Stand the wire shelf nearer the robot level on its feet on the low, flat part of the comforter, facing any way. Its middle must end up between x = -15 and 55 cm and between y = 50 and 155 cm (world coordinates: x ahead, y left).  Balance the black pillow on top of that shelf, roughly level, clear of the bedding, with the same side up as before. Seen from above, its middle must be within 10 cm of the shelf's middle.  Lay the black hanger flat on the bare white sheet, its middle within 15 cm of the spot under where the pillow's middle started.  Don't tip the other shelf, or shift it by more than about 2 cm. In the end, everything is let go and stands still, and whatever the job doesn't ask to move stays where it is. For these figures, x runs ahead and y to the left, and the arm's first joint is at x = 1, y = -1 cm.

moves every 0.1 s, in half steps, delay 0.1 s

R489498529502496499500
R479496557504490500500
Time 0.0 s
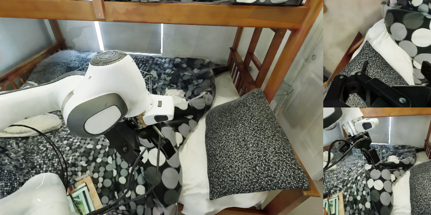C540 R499617336528596509437512577089e382564262

R469494583507486501500
R477494571506490499500
R479490577506490499500
R477488582506490499500
R473486597509488500500
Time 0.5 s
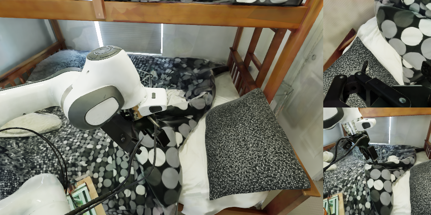C540 R494617347527596513431510571089e384563261

R479488577507492501500
R481488581507492501500
R479488586507490501500
R473488599509488500500
R480490579507492501500
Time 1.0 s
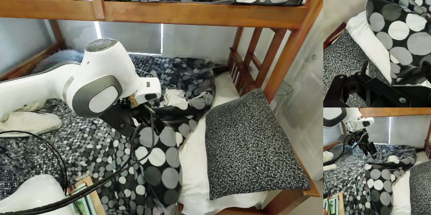C540 R489616360525595518425508566089e389560262

R479490581507492501500
R476488585509492500500
R471486598510488502500
R477488578507492501500
R477488582507492501500
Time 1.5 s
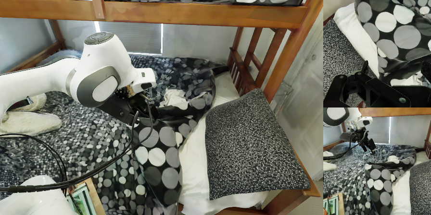C540 R484615374523595523420506560089e394557265

R475488587507490501500
R470488601510488502500
R476490580508492503500
R475490583508492503500
R472490586510490502500
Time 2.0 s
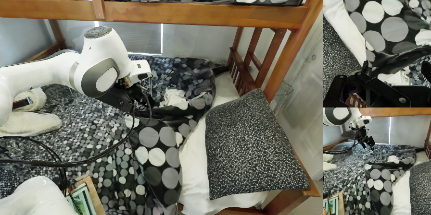C540 R479614387521594527416504554089e399553269

R464488598512488501500
R471490578509490500500
R469492579509490500500
R464492583511488500500
R456492594513486501500
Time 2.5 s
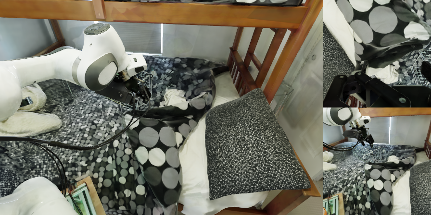C540 R474614399519593532412502547089e403551273

R465494574511490500500
R461496576511488500500
R458496579513488499500
R449494588515486500500
R459494570511488500500
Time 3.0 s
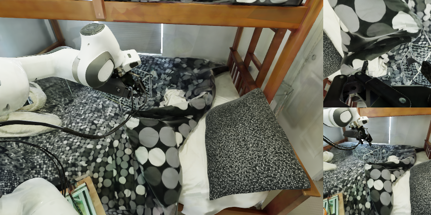C540 R466614412517590539408500539089e407549277

R457496571513488499500
R455494576513486499500
R446496587515484500500
R458496569513486499500
R457496571513486499500
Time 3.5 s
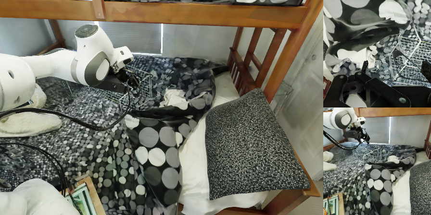C540 R457614424515588546405500531089e410548282

R455496576514484498500
R446496587514482498500
R458496569513484499500
R458496573513484499500
R457496578513482499500
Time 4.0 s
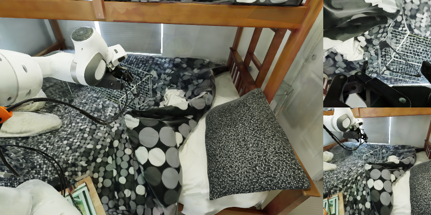C540 R449615435512584553403499524089e413547287

R451494583514482496500
R459496570512484497500
R464496564510486498500
R472494556509486496500
R475492552509488496500
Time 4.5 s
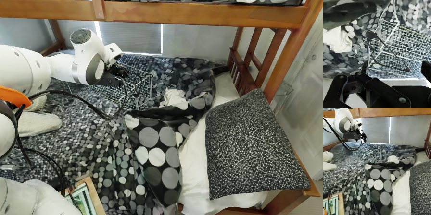C540 R441615446508581558401498516089e416547294

R477492547509488496500
R481494541507490495500
R485494535507490495500
R488492532507492495500
R488492532507492495500
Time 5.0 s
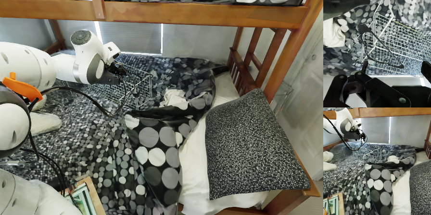C540 R437616452505579561401498511089e418547298

R489492529507492495500
R489492529507492495500
R491494524505494496500
R495494518505494496500
R497492514503496497500
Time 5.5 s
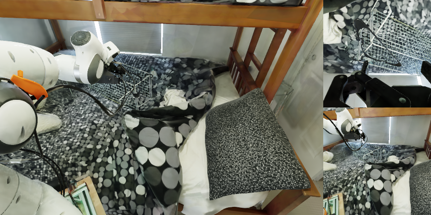C540 R435616455505578563400499509089e419547300

R499492512
R499490512
R500492511
R500494509
R501496506
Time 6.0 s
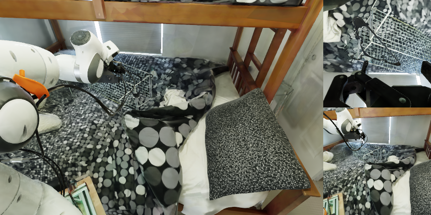C540 R435615456505577563400499508089e420547301

R502498504
hold
hold
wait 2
R520522506500496500500
R538544516498490501500
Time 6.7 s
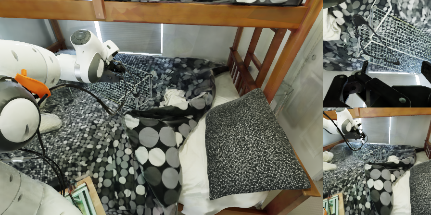C540 R435615457504577564400500507089e420547302

R556564523496486502500
R548556520497490503500
R546558526497488503500
R541558528497484503500
R546562530497480503500
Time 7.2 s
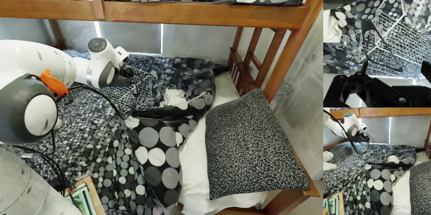C540 R444625459501578562400502500089e425548308

R535548526497484503500
R539550529497478503500
R541554530495472504500
R542554527493470505500
R546558526489466505494
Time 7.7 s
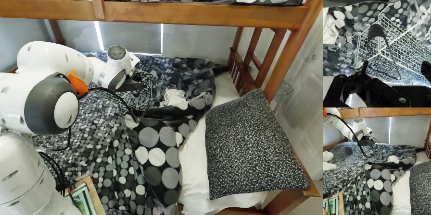C540 R453635464493580560401502486089e432551317

R542552525489464505494
R535546524490464507495
R520528520494474507500
R512522517494478507500
R506518513494480507500
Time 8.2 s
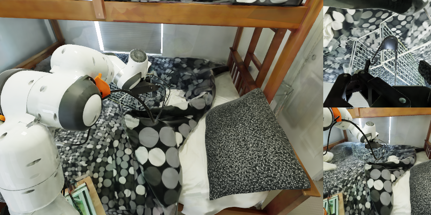C540 R462645467483583554405502468082e440556326

R504516509494482507500
R505514507494484507500
R506514504494486507500
R504512505494486507500
R503512503494486507500
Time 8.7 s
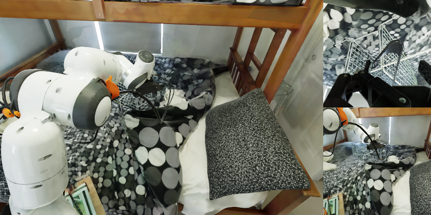C540 R464648469478584550408500460082e444559330

R503512503496486506500
R503508501495488504500
R499504498495492504500
R494500496495494504500
R492498492495496504500
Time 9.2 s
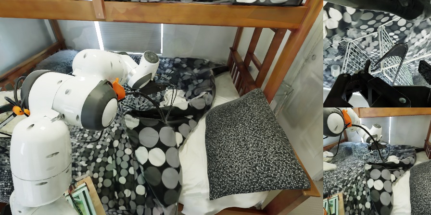C540 R466651471475584549411499455082e446561332

R492498491495496504500
R492498491495496504500
R494498492
R498498495
R498498496
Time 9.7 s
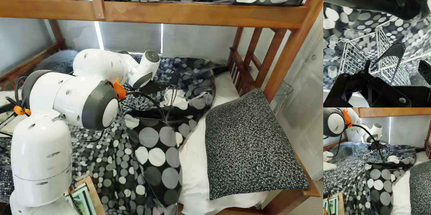C540 R465651470473584547411497454082e446561332

hold
hold
hold
R488526507498500501493
R476552515496500502493
R472558516496500502494
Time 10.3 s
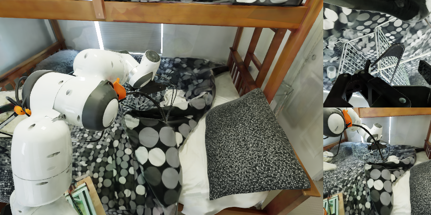C540 R465651470472584546412496453078e447562333

R470566526
R474564535
R479560542503504497494
R482556545503506497494
R488540538504506498460
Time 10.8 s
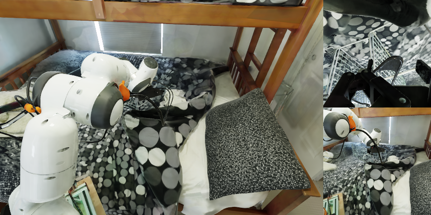C540 R459662472470585543413493451072e448565337

R496522530504508498460
R501508523504508498460
R502500519503508497460
R501498517503508497460
R500500515503506497462
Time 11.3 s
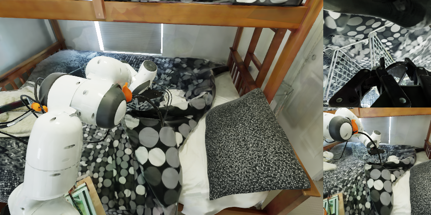C540 R458666474470585543413494451037e449568340

R499502513502506499465
R500504509502504499466
R501504506500504500466
R501502502
hold
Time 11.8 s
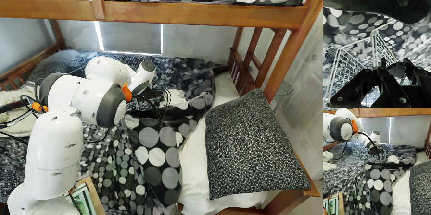C540 R458666476472585545412495454035e449568341

hold
hold
R500490496
R497480493
R492456486
R486432478
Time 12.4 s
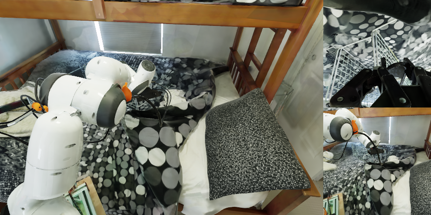C540 R458666477472585545411495454035e448568341

R480402463
R472382451
R474408450
R477442451494496501490
R483480455494496501490
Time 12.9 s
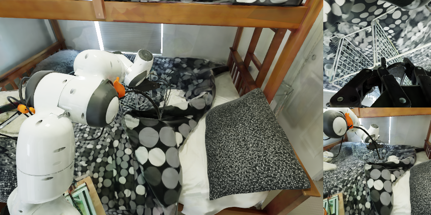C540 R457650476473584547411497455035e445563336

R487502460494496501490
R491508465494498501490
R492504466494498501490
R494498472
R497492477
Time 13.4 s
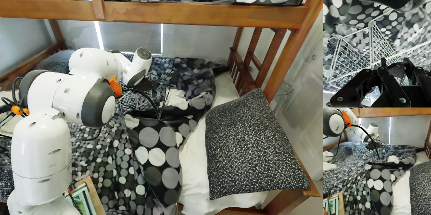C540 R455650473472585546411496454035e444561334

R498490486
R499494492
hold
R497502503
R496504506
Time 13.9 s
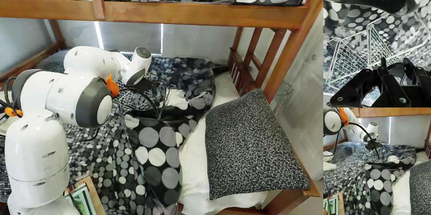C540 R455649470473585544411495454035e443560332

R499502507
R500502509
R501502508
R501502508
R501502508
R501502508
R501502508
R501500508
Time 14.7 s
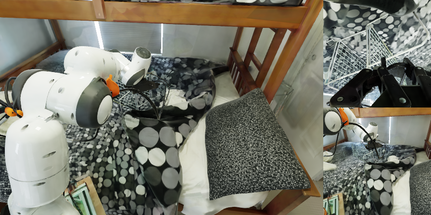C540 R455649470472585544411495454035e443560332

R501498508
R501496508
R501496508
R501498506
hold
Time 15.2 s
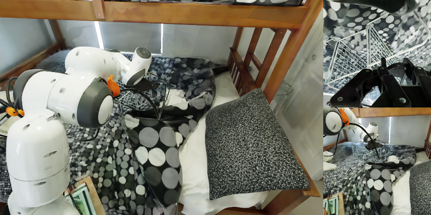C540 R455649471472585544411495454035e443560332

hold
hold
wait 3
R509476485499516503490
R518454470496532506490
R526436454492544508490
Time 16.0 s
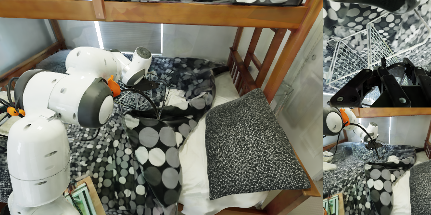C540 R455648472472585545410494457035e443560332

R529424437490552507490
R531436421487554506490
R528452409486556504490
R527478403485556505490
R529496402487556506490
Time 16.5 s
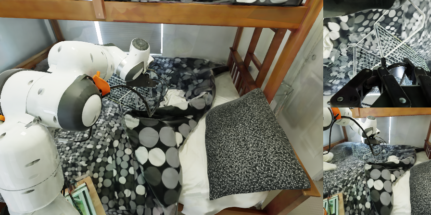C540 R461637466481586548402486488035e439555324

R532508403487556506490
R533514405489556505490
R533514405489558505490
R531512406489558505490
R530512404489558505490
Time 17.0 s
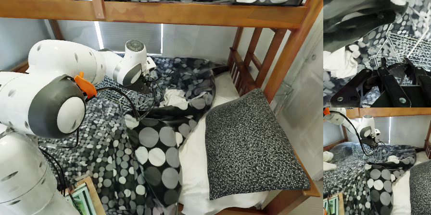C540 R467638454493589545405480523035e434551316

R532512403489556505490
R529524398491550504490
R529534391493546503490
R526540390495540502490
R522550390497530499490
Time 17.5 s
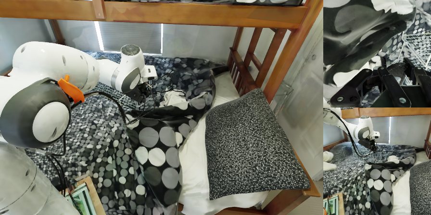C540 R472642441502592540418478553035e431549310

R515554391499522498490
R511558390498516496490
R507546407499512498490
R506544408501512497490
R506546408502510499490
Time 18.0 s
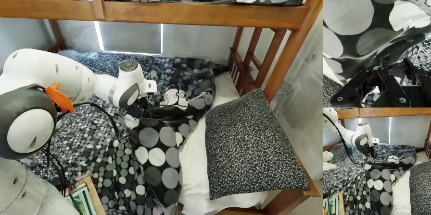C540 R475653427506592538425480563035e428547304

R505554402502510499490
R504544413502508499490
R504548415501506497490
R502548419
R502550420503502497490
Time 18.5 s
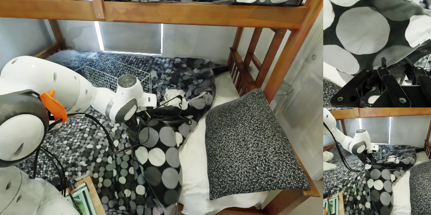C540 R476663416508593537429479568035e426547301

R501540432
R499536448
R494534461
R491534469
R493530475
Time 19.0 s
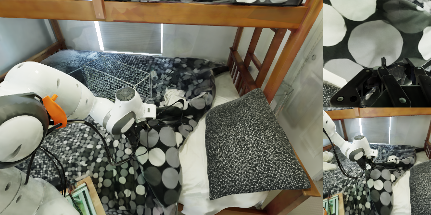C540 R476670409510592538430480568034e426547301

R495530478
R496530480
R496530482
R496530482
R497530484
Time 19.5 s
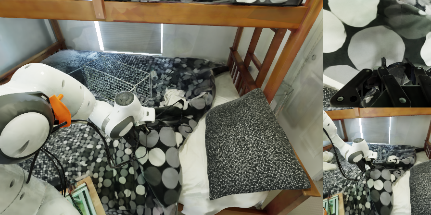C540 R475674408510592538430479568034e427547303

R497528484
R499520483
R501516482
R501510482
R501508482
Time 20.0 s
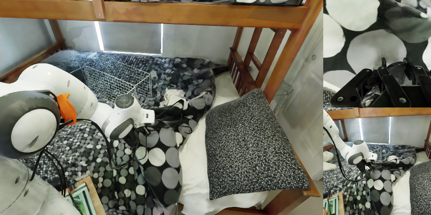C540 R474677409510592538430479568034e429548305

R501506482
R501506482
R502506484
R499504487
R499500492
